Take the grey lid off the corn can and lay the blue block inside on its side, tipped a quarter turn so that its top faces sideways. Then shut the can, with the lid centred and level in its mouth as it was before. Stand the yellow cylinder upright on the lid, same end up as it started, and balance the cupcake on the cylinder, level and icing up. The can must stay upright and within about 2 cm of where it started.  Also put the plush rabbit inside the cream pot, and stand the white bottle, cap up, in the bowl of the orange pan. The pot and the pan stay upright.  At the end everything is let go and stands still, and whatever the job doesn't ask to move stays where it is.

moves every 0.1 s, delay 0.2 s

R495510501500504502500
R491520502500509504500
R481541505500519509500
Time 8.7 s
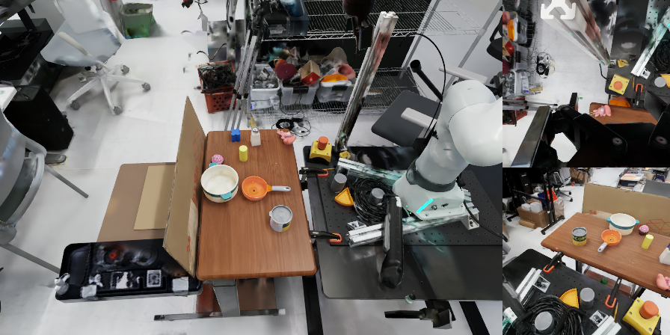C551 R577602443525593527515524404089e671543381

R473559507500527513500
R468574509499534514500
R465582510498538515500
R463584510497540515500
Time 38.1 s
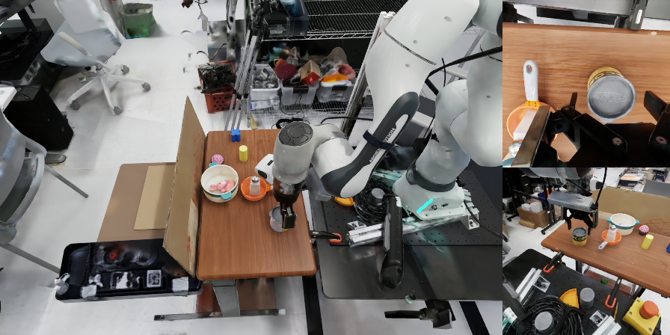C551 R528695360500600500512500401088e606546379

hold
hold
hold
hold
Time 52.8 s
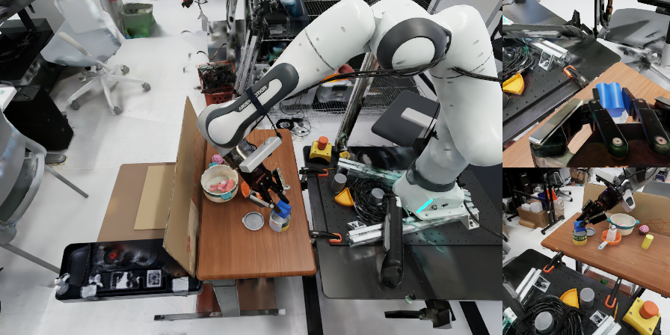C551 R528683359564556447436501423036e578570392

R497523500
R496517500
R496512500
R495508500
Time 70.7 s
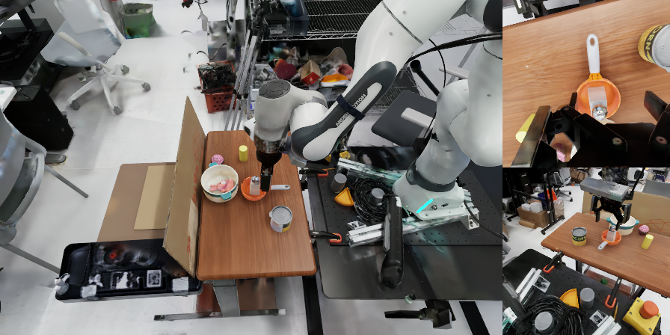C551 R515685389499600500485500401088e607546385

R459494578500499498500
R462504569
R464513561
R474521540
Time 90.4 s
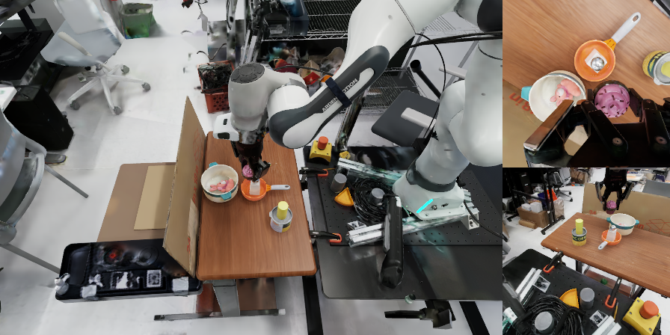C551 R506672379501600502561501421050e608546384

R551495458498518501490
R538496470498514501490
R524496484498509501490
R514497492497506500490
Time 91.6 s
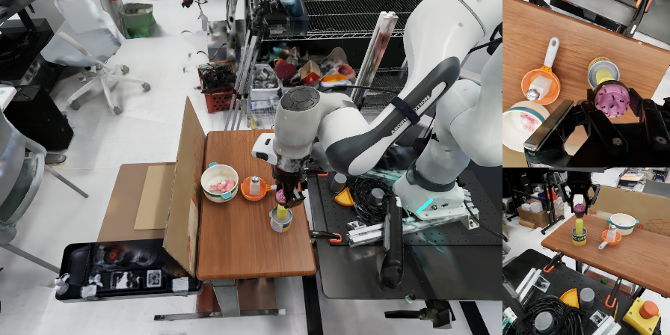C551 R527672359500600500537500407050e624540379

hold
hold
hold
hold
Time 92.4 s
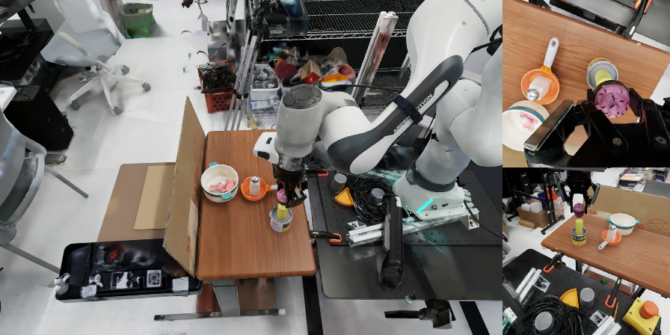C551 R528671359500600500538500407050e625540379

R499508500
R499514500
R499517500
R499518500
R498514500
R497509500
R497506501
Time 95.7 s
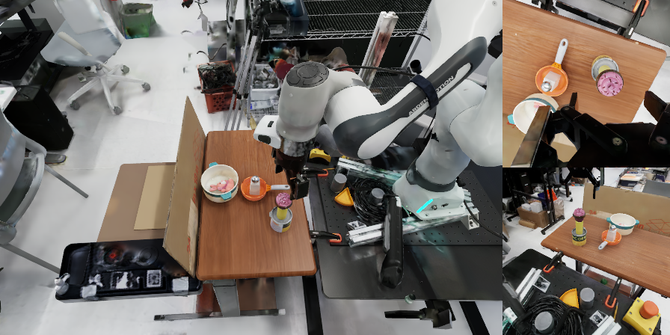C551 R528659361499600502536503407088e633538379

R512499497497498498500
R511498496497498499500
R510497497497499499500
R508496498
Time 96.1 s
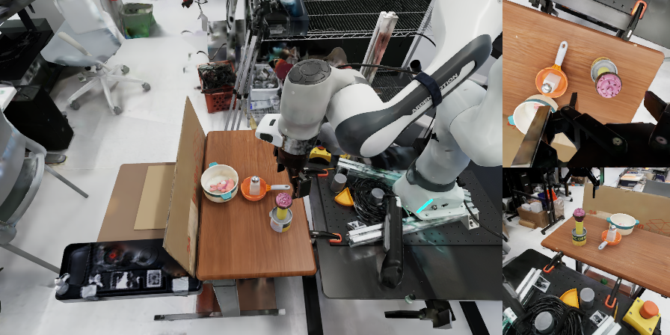C551 R529658361500600502536502407088e634538379

R505496499
R502497499
hold
hold
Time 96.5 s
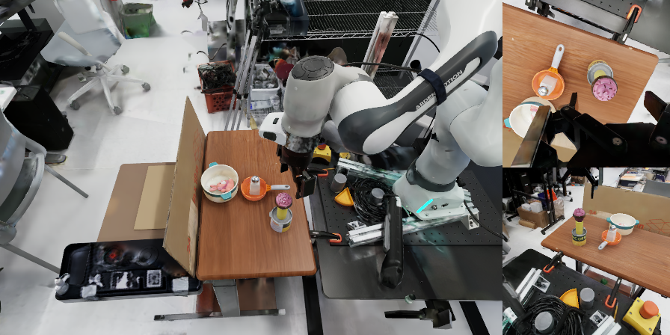C551 R531657361500600500537500407088e636538379

R499502500
R499502500
R498502500
R498501500
R498501499
R498501499
R498501499
R498501499
R498501499
R498501499
R498501499
R498500499
R498500499
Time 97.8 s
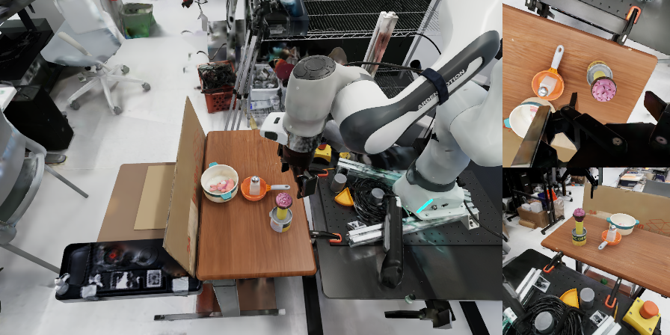C551 R532657361500600500537499407088e637538379

R498499500
R498499500
hold
hold
hold
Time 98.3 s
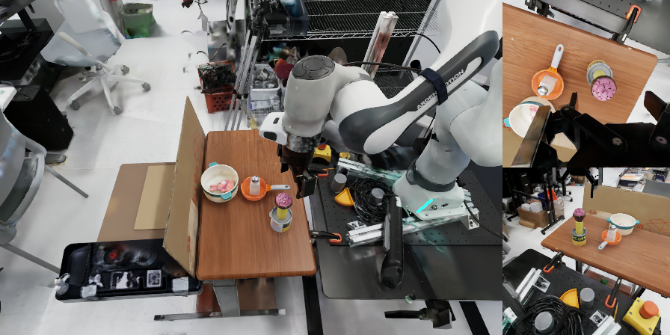C551 R531657360500600499537499407088e637538379

done
